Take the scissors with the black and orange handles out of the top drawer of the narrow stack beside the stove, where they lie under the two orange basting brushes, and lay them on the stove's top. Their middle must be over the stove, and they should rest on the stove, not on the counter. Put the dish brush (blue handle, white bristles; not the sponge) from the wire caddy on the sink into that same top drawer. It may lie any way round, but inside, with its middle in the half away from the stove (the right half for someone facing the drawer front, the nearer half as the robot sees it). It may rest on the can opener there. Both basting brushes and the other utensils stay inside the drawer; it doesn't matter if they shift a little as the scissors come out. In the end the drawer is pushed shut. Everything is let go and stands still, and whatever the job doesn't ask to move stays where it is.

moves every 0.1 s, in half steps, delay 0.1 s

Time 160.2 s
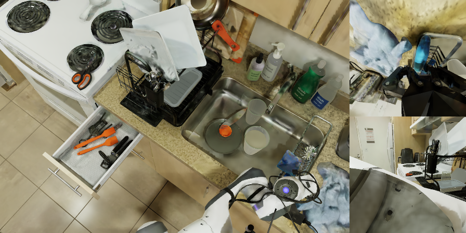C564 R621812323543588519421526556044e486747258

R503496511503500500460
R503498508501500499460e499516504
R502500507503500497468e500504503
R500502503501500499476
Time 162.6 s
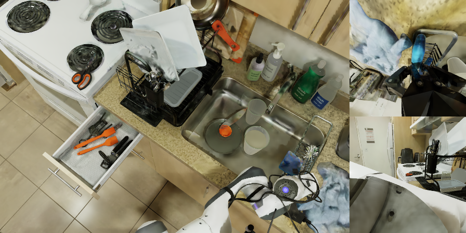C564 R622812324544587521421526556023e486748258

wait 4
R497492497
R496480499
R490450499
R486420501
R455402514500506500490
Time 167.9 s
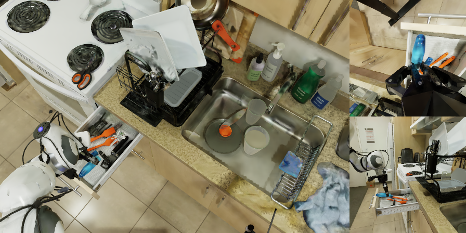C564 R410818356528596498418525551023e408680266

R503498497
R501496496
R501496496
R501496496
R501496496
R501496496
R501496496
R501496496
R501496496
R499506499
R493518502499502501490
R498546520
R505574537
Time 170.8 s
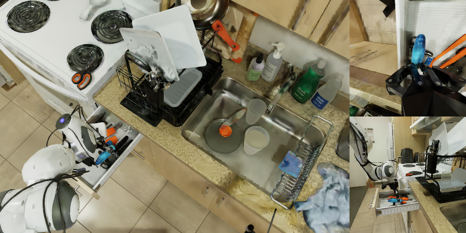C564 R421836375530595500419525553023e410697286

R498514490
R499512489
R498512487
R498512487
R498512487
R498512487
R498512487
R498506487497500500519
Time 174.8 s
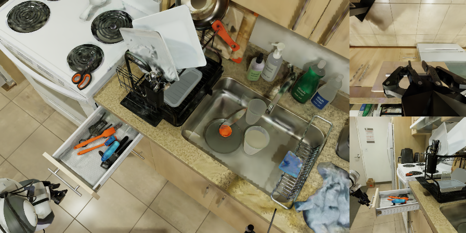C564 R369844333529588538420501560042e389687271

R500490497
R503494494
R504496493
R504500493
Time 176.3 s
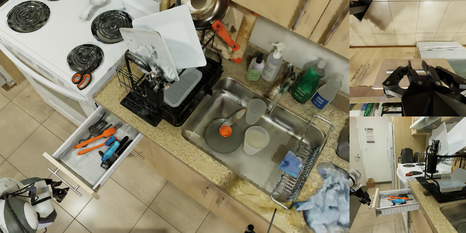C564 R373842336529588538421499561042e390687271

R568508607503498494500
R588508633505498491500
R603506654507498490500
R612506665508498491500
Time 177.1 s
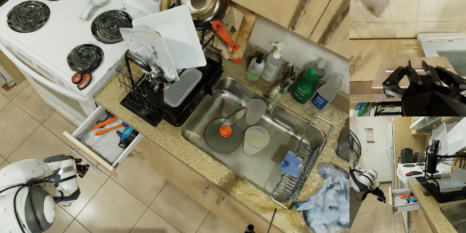C564 R395842367531585542420499560042e398695282

R618506673511498488500
R618506673509498490500
R617506672509500490500
R614506669509500490500
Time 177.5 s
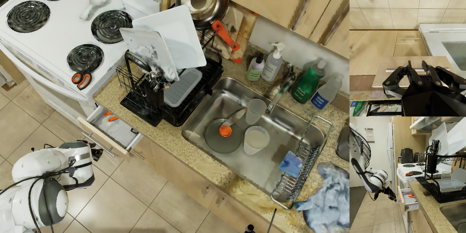C564 R409842386533583545420499560042e402702289

R602506653508502491500
R590506637507500493500
R571506612505500494500
R556506593504500496500
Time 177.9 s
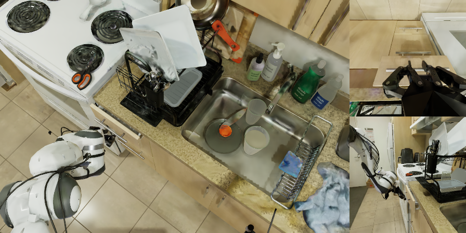C564 R421842401535581548420500560042e407709295

R547506582
R545506578
R541506571
R535506566
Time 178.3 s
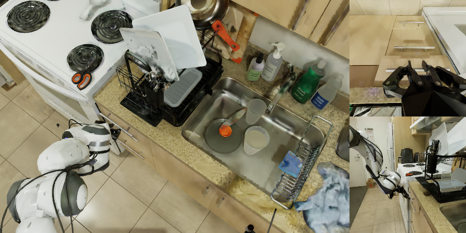C564 R427842408536580548420500560042e410713297

R524508551
R513514536
R507514528
R509512526
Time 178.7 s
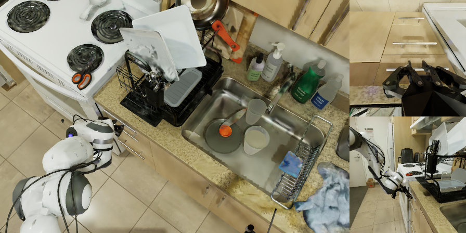C564 R429842412536579549420500560042e412716298

R507512525
R507512525
R508510524
R510506519
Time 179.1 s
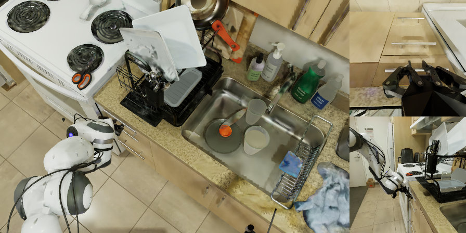C564 R428843413535580549420499560042e412717299

R509502514
R509498511
R508494510
R507492507
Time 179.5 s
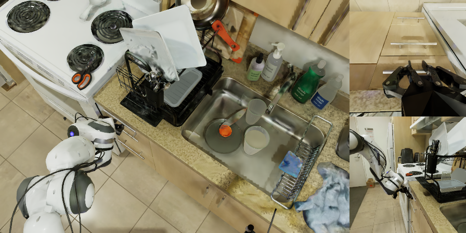C564 R429844414536580548420500560042e413719300

R507490507
R507490507
R507490507
R507490507
R507490507
R507490507
R507490507
R500488497
R492484488
R471476458499500499500
R451468429
R431460400497500500500
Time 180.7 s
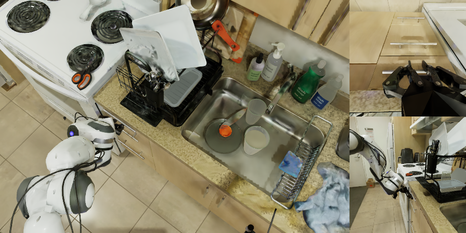C564 R427843414536580549419500559042e412717299

R420460374496502502500
R432468375493504502500
R450476382493504502500
R472486405494504500500
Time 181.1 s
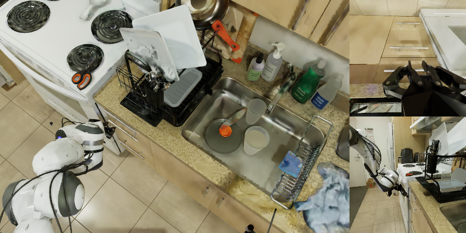C564 R417838405535580548419500559042e408710295

R489494423
R495498437
R496502445
R493502451
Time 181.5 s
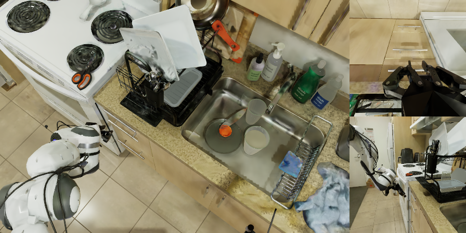C564 R416837402535581547420501559042e406706293

R492502452
R492502455
R495506461
R498510469
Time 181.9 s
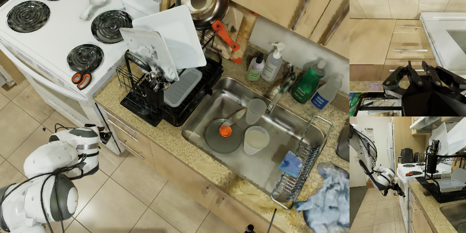C564 R415836398536580547420501560042e406704292

R502510480
R502508491
R501506501
R500502506
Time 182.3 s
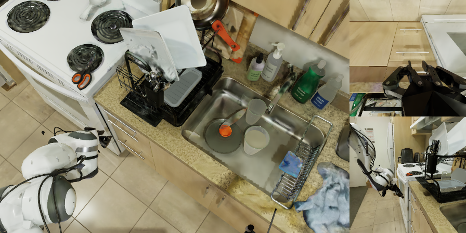C564 R416837395536581546420501560042e405703291

R499502507
R499502507
R499502507
R499502507
R499502507
R499502507
R497502506
R499504504
R499506501
R499506501
R499506501
R499506501
R499504501
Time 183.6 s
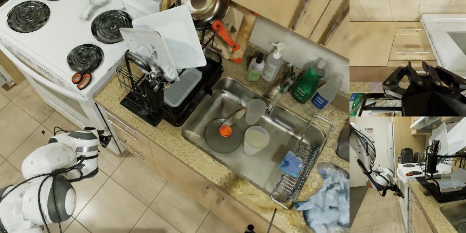C564 R416837396536581546420501560042e405703291

hold
hold
hold
hold
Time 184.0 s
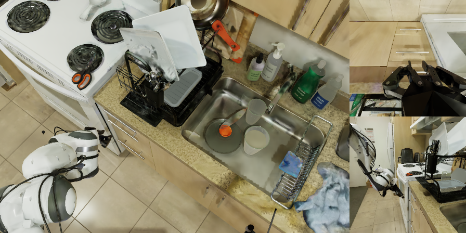C564 R416838396536581546420501560042e405704291

hold
hold
hold
hold
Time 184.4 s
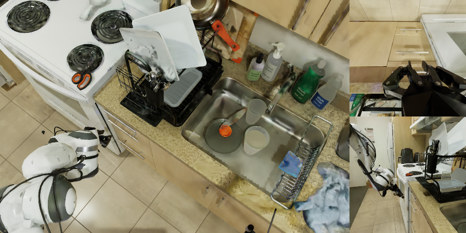C564 R415838396536581546420501560042e405704291

done
